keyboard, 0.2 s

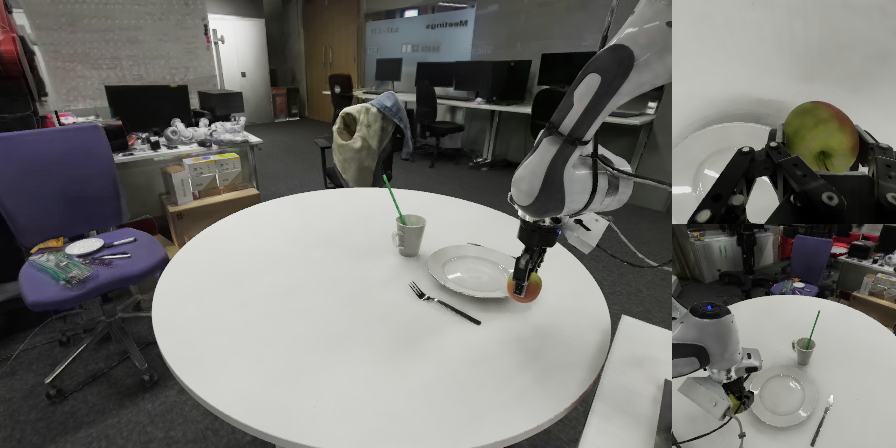R 402 470 652, 0 100 0, -68 0 -73, 64. Camera 555, -1 43 90, 100 2 0

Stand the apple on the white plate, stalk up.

> a8 r6 w28 x41
